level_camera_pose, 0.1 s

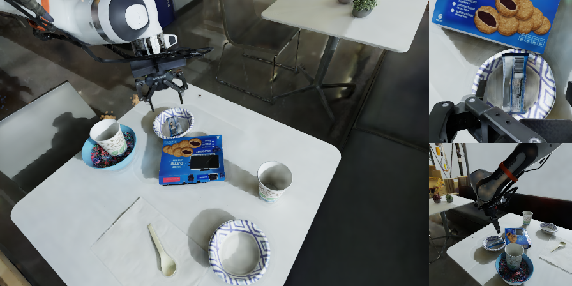R -180 504 525, 8 96 -26, -95 0 -30, 88. Camera 638, -5 80 60, 100 6 0
R455626381508596474405500470088

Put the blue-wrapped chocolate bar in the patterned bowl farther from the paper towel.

done
